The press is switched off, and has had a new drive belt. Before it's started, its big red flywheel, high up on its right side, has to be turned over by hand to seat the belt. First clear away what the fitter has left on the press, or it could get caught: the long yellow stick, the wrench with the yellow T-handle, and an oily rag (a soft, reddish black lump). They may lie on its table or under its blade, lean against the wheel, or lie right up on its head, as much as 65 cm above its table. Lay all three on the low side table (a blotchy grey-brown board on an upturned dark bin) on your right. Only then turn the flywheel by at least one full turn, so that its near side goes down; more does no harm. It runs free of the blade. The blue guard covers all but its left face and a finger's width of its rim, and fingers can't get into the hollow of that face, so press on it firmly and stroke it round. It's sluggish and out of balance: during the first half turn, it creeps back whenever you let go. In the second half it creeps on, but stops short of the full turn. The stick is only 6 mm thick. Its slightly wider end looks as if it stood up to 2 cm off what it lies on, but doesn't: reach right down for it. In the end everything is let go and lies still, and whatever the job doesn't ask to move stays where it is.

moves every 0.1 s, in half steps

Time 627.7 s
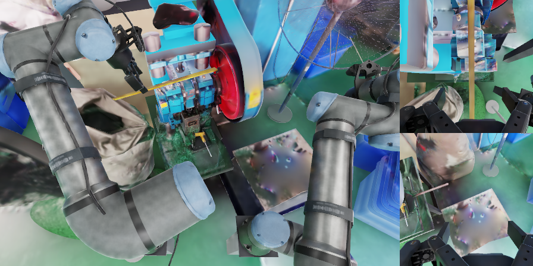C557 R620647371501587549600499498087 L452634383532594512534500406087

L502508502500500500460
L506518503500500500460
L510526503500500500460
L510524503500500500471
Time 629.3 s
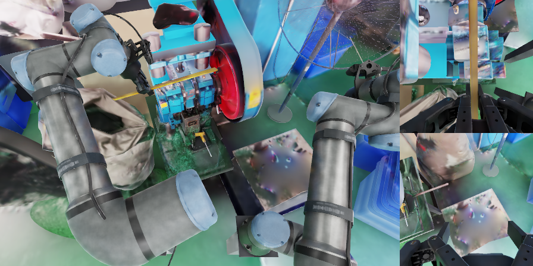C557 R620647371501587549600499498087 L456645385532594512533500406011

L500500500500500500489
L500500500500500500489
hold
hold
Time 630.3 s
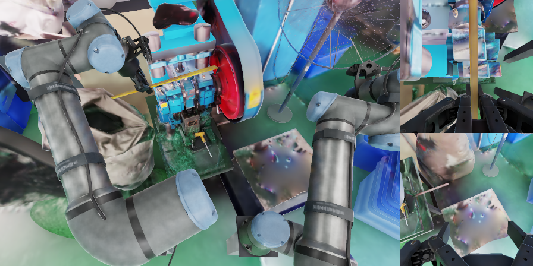C557 R620647371501587549600499498087 L455641383532594512534500406011

L497476486
L498480480
L496480474
L498478474
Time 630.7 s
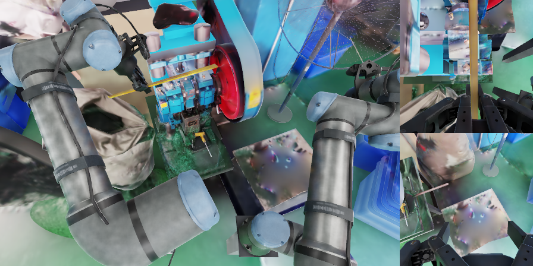C557 R620647371501587549600499498087 L455638380532594512534500406011

L497486484
L499494492
hold
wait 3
L510496479502506504490
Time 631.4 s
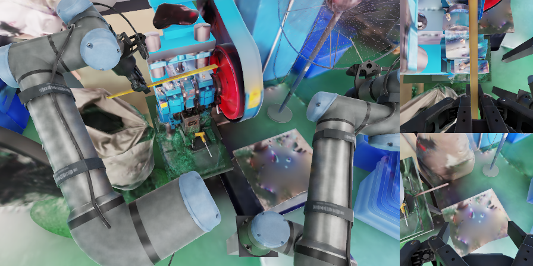C557 R620647371501587549600499498087 L455636378532594512533501406011

L534490429507522517490
L558486369511540531490
L567488329515552539490
L555496334515550539490
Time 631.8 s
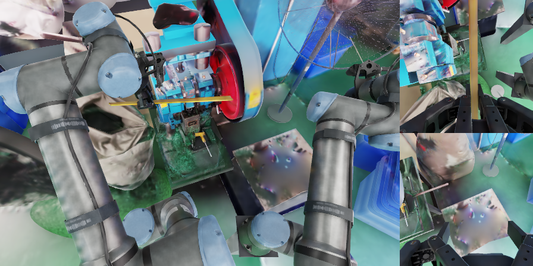C557 R620647371501587549600499498087 L464634355517598513509511401011

L535500381510538527490
L513502443505518514490
L503500484
hold
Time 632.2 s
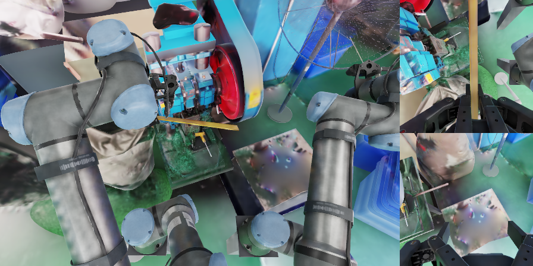C557 R620647371501587549600499498087 L467634344509599514496515401011

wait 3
L502506504
L503524512496502502490
L506550523489502507490
L511578533483504513490
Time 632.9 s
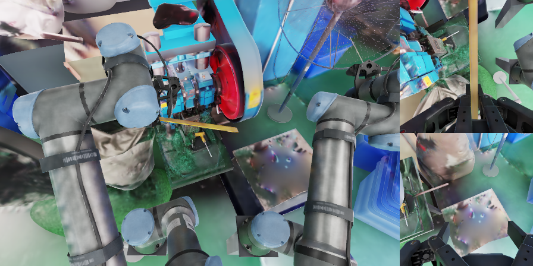C557 R620647371501587549600499498087 L468640347507599511494511401011

L523602540482504519490
L536624543482506523490
L555644539484506527490
L570658528487508531490
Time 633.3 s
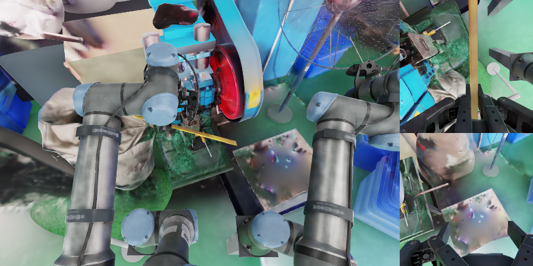C557 R620647371501587549600499498087 L475663354492600500490499400011

L583666513493510536490
L591668496500512540490
L592666478507514539490
L588658460513514537490
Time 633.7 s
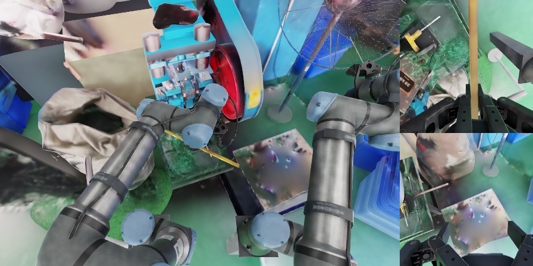C557 R620647371501587549600499498087 L491693353469595502483497401011

L579644447515516533490
L568626440519516530490
L551606440520516524490
L537586445521514518490
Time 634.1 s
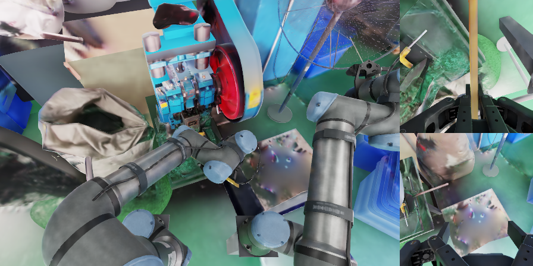C557 R620647371501587549600499498087 L503715342453587517474505404011

L526562456517510514490
L514536473511506507490
L507516489
L500504498
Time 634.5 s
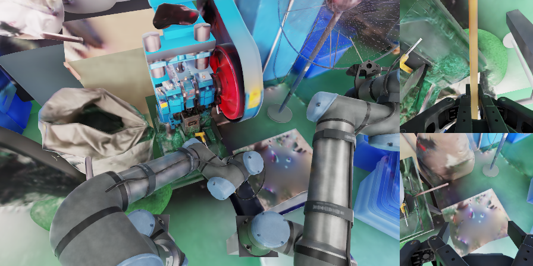C557 R620647371501587549600499498087 L505722338450583524470510405011

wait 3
L510504503
L537512513501496492490
L578526529503490484490
L621542545506484474490
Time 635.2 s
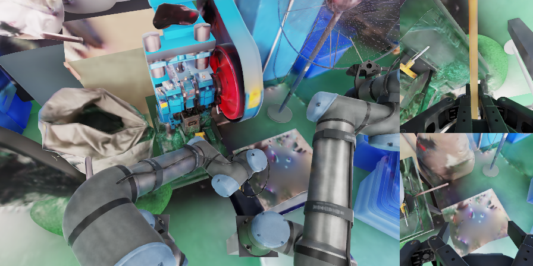C557 R620647371501587549600499498087 L514725341455586523474513404011

L656560554509480467490
L688580559509478461490
L712600557506476456490
L732620551504474454490
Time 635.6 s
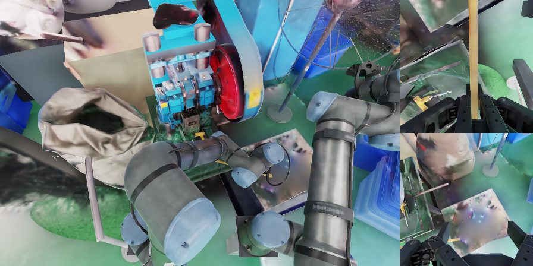C557 R620647371501587549600499498087 L548740351474594523492522403011

L739636539500472450490
L741650525498472450490
L732660510494474451490
L717666495492476453490
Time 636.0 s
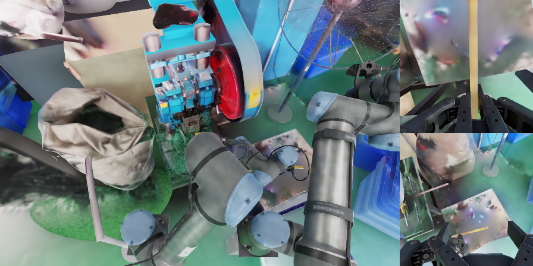C557 R620647371501587549600499498087 L591767356501598519516519403011

L693664479488478457490
L665654468487480461490
L636638462487484467490
L606616461489488471490
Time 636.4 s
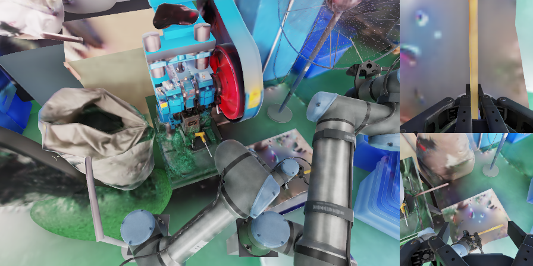C557 R620647371501587549600499498087 L620794351522597513530506405011

L575588466490492479490
L544554476493494487490
L519526488496498496490
L504508496
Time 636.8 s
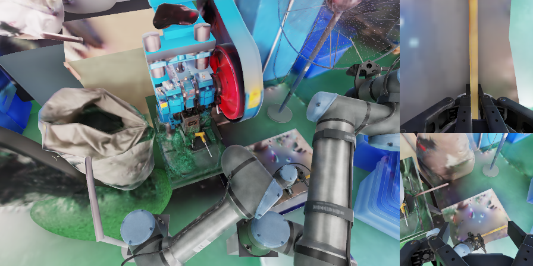C557 R620647371501587549600499498087 L628802347529595511534500406011

L498506498
L502506498
L498506498
L498506498
L498506498
L498506498
L498506498
L498506498
L498506498
L498506498
L498506498
L498506498
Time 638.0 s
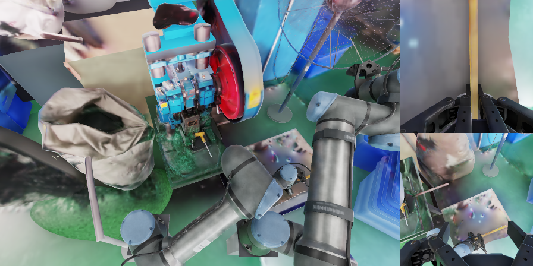C557 R620647371501587549600499498087 L628803347529595511534500406011

L498506498500500500540
L498506498500500500540
L498506498500500500540
L496506498500500502540
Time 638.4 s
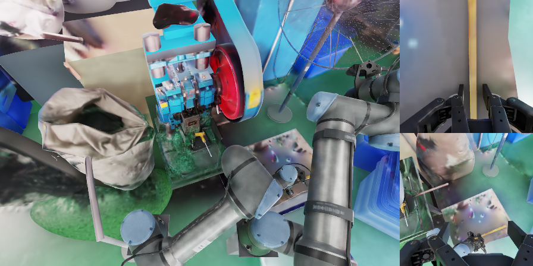C557 R620647371501587549600499498087 L628803347530595511533500406038

L496504498500500500540
L500500500500500500540
L500500500500500500532
L500498500500500500520
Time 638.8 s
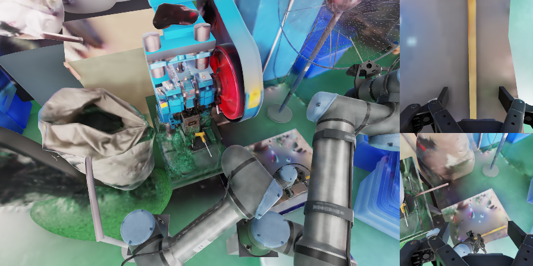C557 R620647371501587549600499498087 L628803347529595510533500406079

L502498500500500500508
hold
L502496502
hold
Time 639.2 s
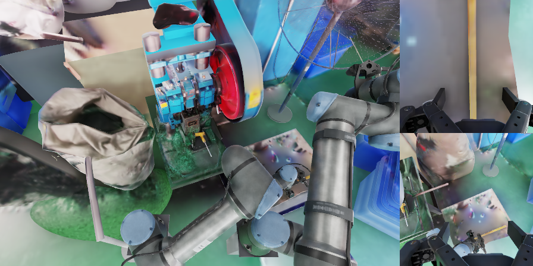C557 R620647371501587549600499498087 L628803347529595510533500406088

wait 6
L500490502
L497462506504504498500
L493420511508510499500
L484378517512516497500
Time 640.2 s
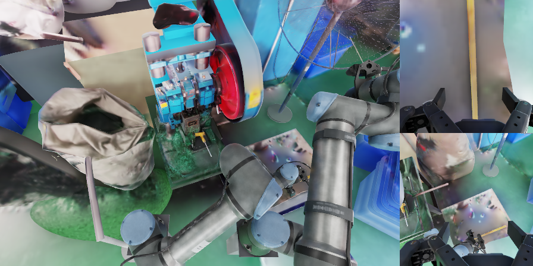C557 R620647371501587549600499498087 L628794348531594512530503405088

L474342520516520499500
L460318517518524498500
L447298511522526500500
L429290504524528498500
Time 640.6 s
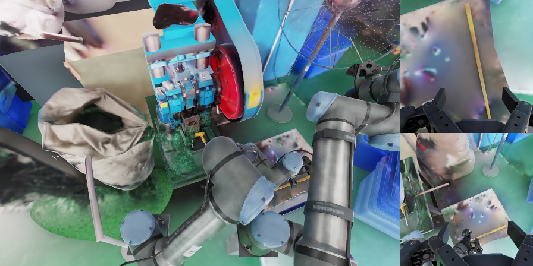C557 R620647371501587549600499498087 L620760351534592519515514402088

L414286496526530500500
L399296485526530500500
L388306476528530502500
L381328465528528502500
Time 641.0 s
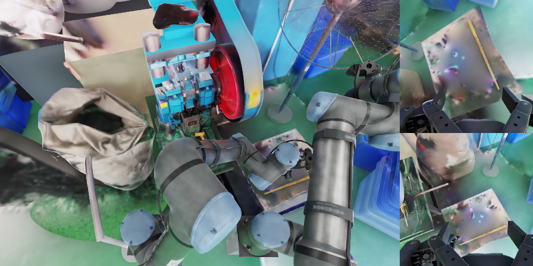C557 R620647371501587549600499498087 L602723348538588527496531405088

L379348461528528504500
L381374457526526504500
L387396458524522504500
L399420459520518504500
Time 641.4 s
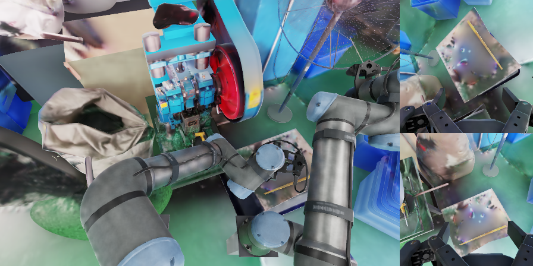C557 R620647371501587549600499498087 L581700340541584535481546413088

L417442465518516504500
L436462472514512503500
L461480485508508503500
L483492492
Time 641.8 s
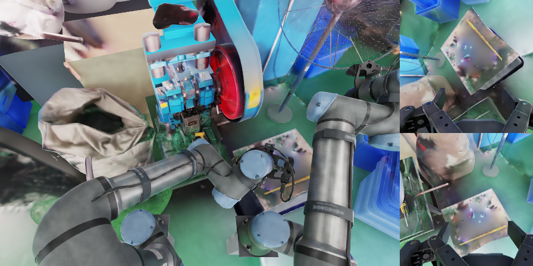C557 R620647371501587549600499498087 L571693336542582539474552418088

L496500500
hold
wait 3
L492456527506498497500
L462334591521492490500
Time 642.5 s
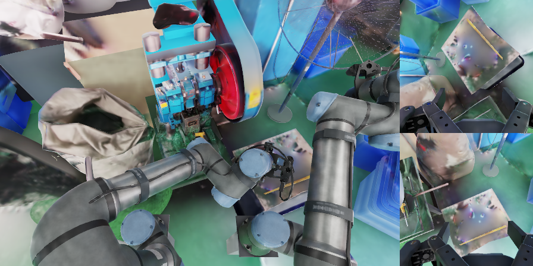C557 R620647371501587549600499498087 L569688339543581541475554419088

L405180648542486484500
L416242611533490489500
L375218579539488491500
L352226539539486495500
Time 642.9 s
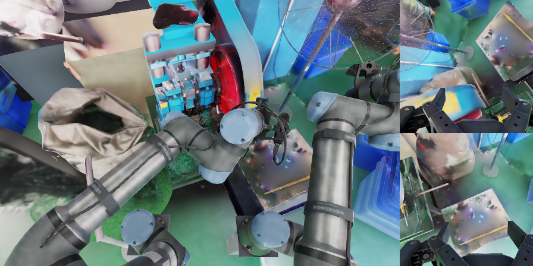C557 R620647371501587549600499498087 L551638358544566561485572433088

L369256533537486493500
L418366501520492498500
L472458498508498501500
L476462498
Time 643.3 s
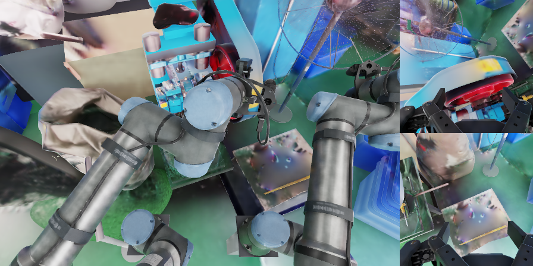C557 R620647371501587549600499498087 L535611360542556572490582443088

hold
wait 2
L501498506498500500500
L498490522496498500500
L492478549490494501500
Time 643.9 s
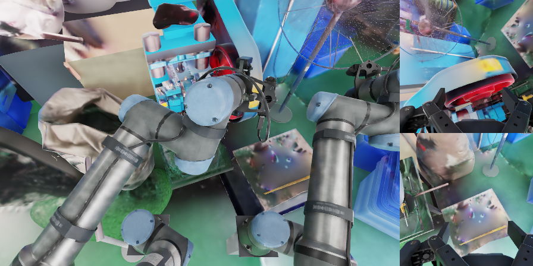C557 R620647371501587549600499498087 L535610362541557571490580442088

L481466577486490503500
L473458600482486504500
L461454619480484504500
L448452632476482502500
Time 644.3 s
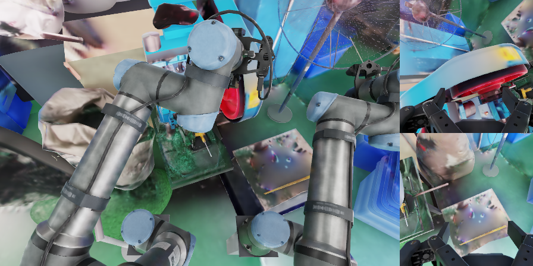C557 R620647371501587549600499498087 L530603380534566567494573432088

L431454641474480500500
L415456645472478498500
L401462644472478496500
L388468637470476493500
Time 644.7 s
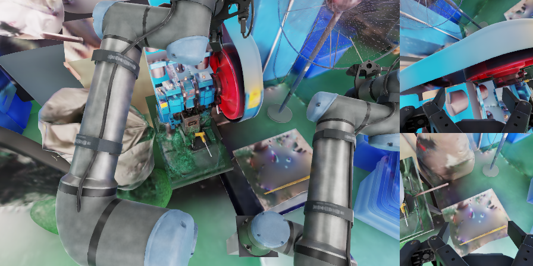C557 R620647371501587549600499498087 L514595406526577559505560420088

L378476626471476491500
L374482613473476490500
L375490597477478488500
L378496582479480488500
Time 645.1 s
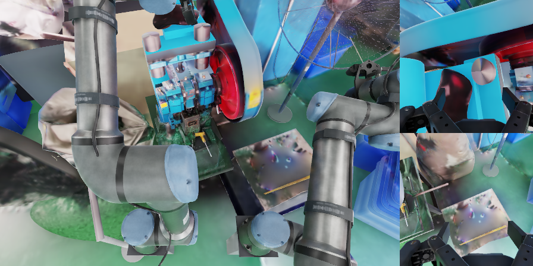C557 R620647371501587549600499498087 L492592426524584549521545413088

L390500565481482488500
L405502548485486491500
L429502532489488493500
L456502518494492495500
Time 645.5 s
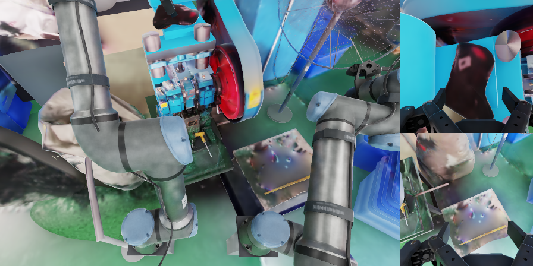C557 R620647371501587549600499498087 L477593434524587543530536411088

L481500508
L494500501
hold
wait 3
L503506506498510500500
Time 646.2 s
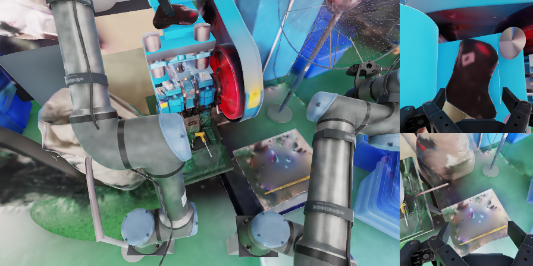C557 R620647371501587549600499498087 L475593435525587542532534411088

L507514513498518498500
L508520519498524496500
L506522519498522496500
L506522519496524498500
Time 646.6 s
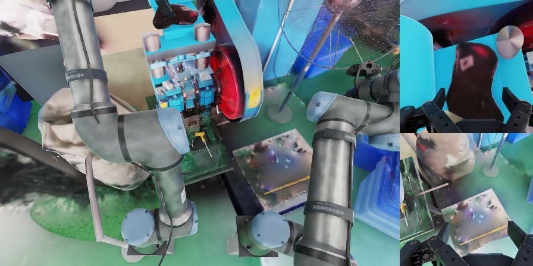C557 R620647371501587549600499498087 L476596438532587538520533408088

L506522519496524498500
L507524517496522498500
L507524517498518496500
L505526512496512498500
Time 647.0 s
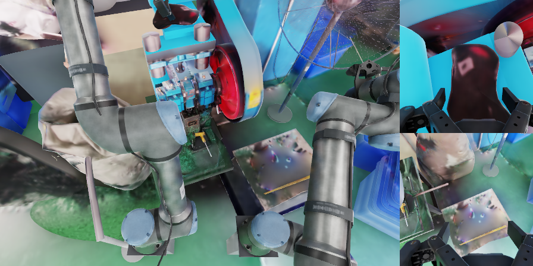C557 R620647371501587549600499498087 L477600441538587531508531405088

L503526510496506498500
L503528506494502499500
L505526507
L506524505494502499500
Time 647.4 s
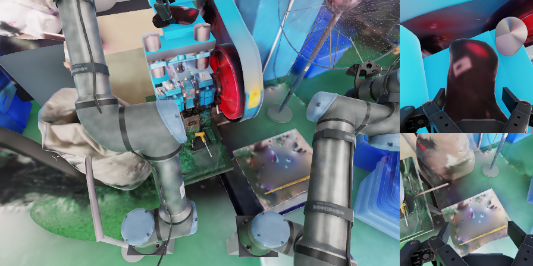C557 R620647371501587549600499498087 L478604442539588528506528404088

L503528506494500499500
L504516502496500500460
L504510502498500502460
L502502500500500502460
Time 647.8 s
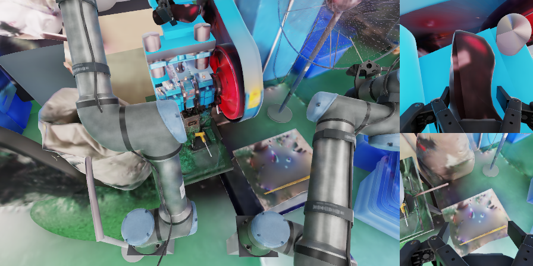C557 R620647371501587549600499498087 L478606442539588527507526404066

L500500500500500500460
L500500500500500500460
L500498498498500498460
L498498500500500500460
